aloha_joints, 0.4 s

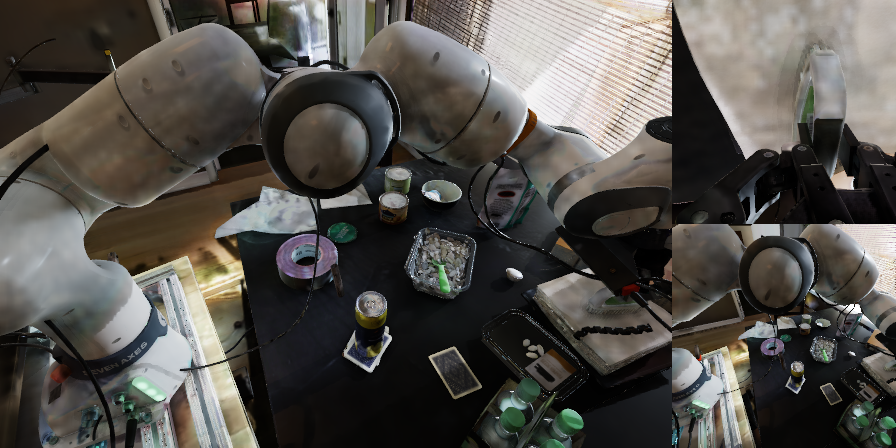R joints -15 64 -14 -59 18 141 -7, 790 -344 145, 31 -14 -94, 40 92 0, 25. Camera 155 -401 647, 37 66 -66, 86 -52 -3
[-0.259, 1.112, -0.251, -1.029, 0.320, 2.465, -0.117, 0.28]

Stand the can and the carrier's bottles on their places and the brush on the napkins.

[-0.246, 0.946, -0.265, -1.195, 0.315, 2.453, -0.137, 0.44]
